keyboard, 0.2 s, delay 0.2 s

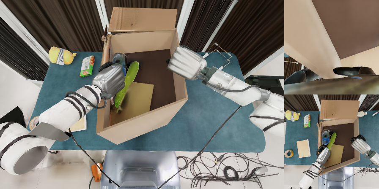R 141 429 340, 3 81 58, -95 -17 28, 8, tips -14 97 117, -29 106 140, -30 75 86, -44 80 72, -61 76 63. L -131 428 261, -38 82 43, 83 10 54, 13, tips 5 94 120, 26 107 147, 27 75 91, 37 80 75, 56 79 69. Camera 854, 0 91 42, 100 0 0

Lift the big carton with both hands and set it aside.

R> d28 f2 x8 L> d28 f1 w1 x13
